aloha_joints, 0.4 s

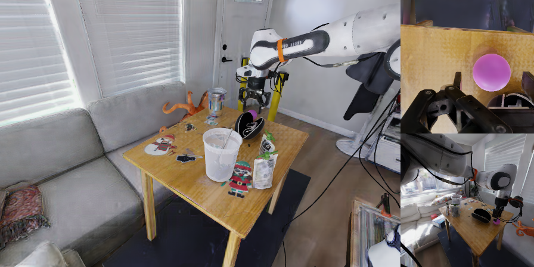R joints -27 24 5 -87 -2 110 -111, 619 -267 48, -2 2 -100, -100 0 2, 74. Camera 348 604 468, 46 -71 -53, -83 -55 2
[-0.472, 0.424, 0.079, -1.513, -0.031, 1.911, -1.943, 0.84]

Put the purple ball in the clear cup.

[-0.473, 0.409, 0.078, -1.584, -0.033, 1.991, -1.936, 0.84]
